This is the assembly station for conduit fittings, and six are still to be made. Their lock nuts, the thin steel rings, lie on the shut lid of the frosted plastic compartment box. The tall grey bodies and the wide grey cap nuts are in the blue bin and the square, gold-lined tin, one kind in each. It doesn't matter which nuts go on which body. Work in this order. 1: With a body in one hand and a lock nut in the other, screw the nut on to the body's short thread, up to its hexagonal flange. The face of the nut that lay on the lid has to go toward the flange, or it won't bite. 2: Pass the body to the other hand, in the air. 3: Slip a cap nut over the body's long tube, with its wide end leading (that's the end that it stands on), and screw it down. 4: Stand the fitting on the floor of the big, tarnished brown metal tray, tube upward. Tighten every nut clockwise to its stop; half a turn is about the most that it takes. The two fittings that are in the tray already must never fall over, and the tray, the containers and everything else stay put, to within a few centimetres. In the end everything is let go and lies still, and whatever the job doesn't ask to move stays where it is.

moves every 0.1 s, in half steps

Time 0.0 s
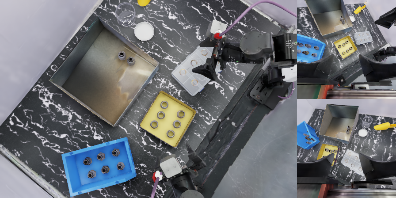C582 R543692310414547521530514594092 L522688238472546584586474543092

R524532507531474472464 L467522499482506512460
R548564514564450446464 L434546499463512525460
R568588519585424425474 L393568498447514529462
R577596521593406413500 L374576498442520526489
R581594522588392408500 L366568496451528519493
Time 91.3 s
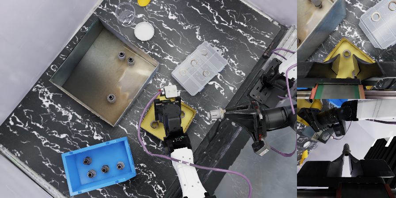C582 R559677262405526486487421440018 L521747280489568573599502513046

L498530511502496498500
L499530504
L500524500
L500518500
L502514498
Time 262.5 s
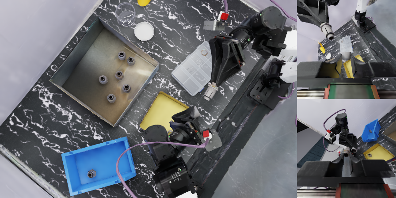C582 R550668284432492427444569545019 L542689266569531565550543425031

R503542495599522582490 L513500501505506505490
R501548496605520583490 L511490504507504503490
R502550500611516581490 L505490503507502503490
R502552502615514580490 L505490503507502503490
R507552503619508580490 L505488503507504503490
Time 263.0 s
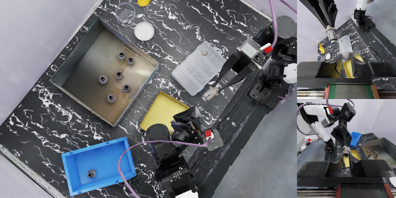C582 R554673280429500430430498571019 L543690266570532564549544425031

R511548504621504579490 L507488503507504503490
R517546502625496578490 L504488501507504503490
R519544502626490576490 L504488501506502501490
R522542499628482575490 L502490502
R524538497628476573490 L502490502
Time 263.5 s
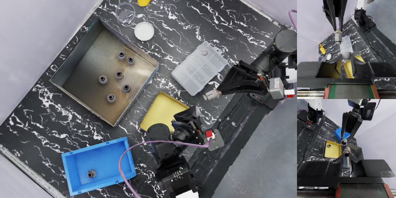C582 R559680278430517431445426538019 L543689266570532564548546425031

R527530492625468572490 L504492499
R527522486621462571490 L503496497
R520508481605462564490 L503498495
R512500479591462557490 L502498498
R491490479554476539490
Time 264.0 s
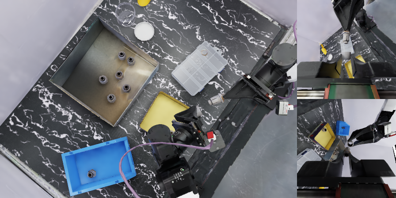C582 R564685274436536432475407474019 L543688266570531565548547426031

R473482482524488523490
R467488483506496509490
R469488482501498506490
R478482486500498508490
R486474491498498509490
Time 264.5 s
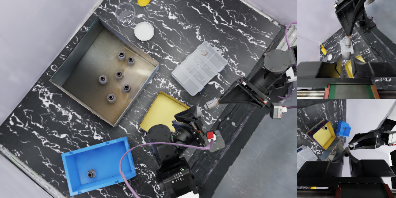C582 R561688272438541433478409465019 L543688266570531564548547426031

R488472494498498509490
R488474494498498509490
R488474494498498509490
R490472494498498509490
R493472495498498509490
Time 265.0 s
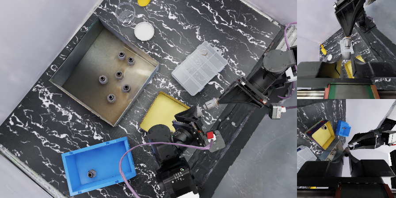C582 R560687272437540433478409465019 L543688266570531564548547426031

R495476497498498509490
R497486497
R502496498
hold
R503502497
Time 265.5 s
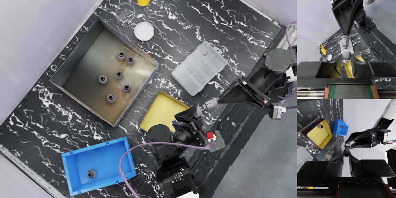C582 R559684271436537433482408466019 L543688266570531564548546425031

R503502497
R503502497
R503502497
R502502498
R502504498
R502504498
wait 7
R500506500507496503490
R498510498515492505490
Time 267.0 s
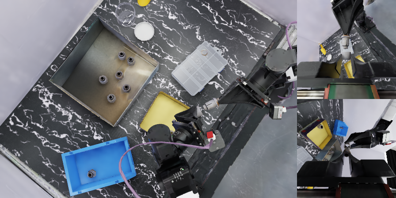C582 R559684271437537432483408465019 L543688266570531564548546425031

R495510497515492505490
R491512496510496500490
R489508496506498499490
R489504496
R487500499
